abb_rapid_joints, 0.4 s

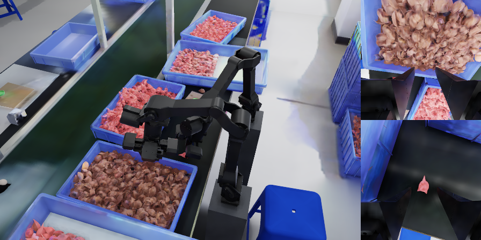R joints 62 104 64 -34 14 44, 212 80 32, 34 12 -93, 28 -96 -3, 55. L joints 3 89 76 -68 1 -101, 305 243 147, 16 0 -99, 96 24 15, 43. Camera -9 869 968, 22 -70 -68, -96 -29 -1
T_ROB_R: MoveAbsJ [61.6,103.9,63.5,-33.6,13.6,43.9], vmax, fine, tool0;
T_ROB_R: g_MoveTo 54.8;
T_ROB_L: MoveAbsJ [2.9,88.9,76.4,-68.4,0.5,-101.0], vmax, fine, tool0;
T_ROB_L: g_MoveTo 43.0;

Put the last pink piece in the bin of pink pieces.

T_ROB_R: MoveAbsJ [61.3,105.1,62.9,-31.7,13.5,43.4], vmax, fine, tool0;
T_ROB_R: g_MoveTo 55.1;
T_ROB_L: g_MoveTo 42.7;
